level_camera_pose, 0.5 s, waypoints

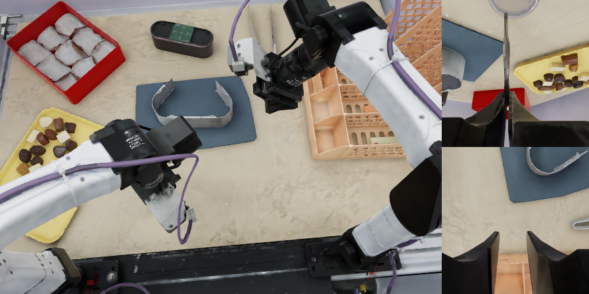R 92 610 342, -56 83 0, 0 0 100, 29. L -169 660 221, -14 97 18, -77 0 -63, 4. Camera 803, -1 93 37, 100 1 0
R523653335444583500500500600029 L458665305486597518423500437004

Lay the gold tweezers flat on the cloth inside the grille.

R523653335444583500500500600030 L469668334515599500459506409000
